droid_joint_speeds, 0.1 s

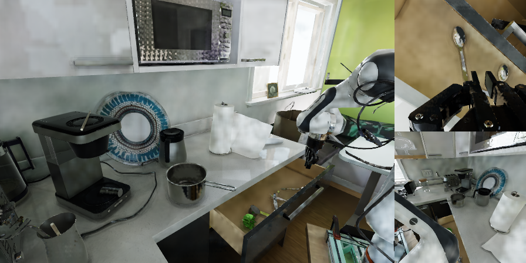R joints -51 9 -22 -131 11 140 -93, 168 -511 13, 6 -2 -100, -20 98 -3, 17. Camera 327 536 547, 40 -85 -36, -91 -42 0

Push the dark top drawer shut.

[-0.07, -0.42, -0.10, -0.53, -0.10, 0.25, 0.60, 0.85]
